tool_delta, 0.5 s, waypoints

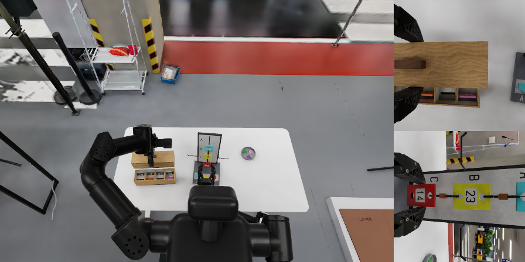R 65 1233 596, 8 16 98, 100 0 -9, 44. L -257 1176 606, -2 100 5, 5 5 -100, 74. Camera 1324, 0 82 57, 100 0 0

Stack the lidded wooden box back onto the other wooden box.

R500500500500500500456 L498512499501500500459
